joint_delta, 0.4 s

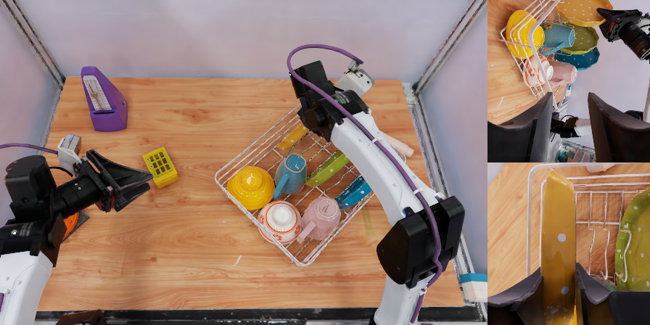R joints 23 114 108 -51 35 62, 479 -177 205, 64 -35 -68, -66 -71 -26, 24. L joints 9 58 44 -17 50 -58, 283 200 255, 67 -66 -34, 15 -32 94, 36. Camera -14 13 891, 47 -2 -88, 0 -100 2

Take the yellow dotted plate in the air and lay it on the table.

R499479570463500491476 L508515496536536470499
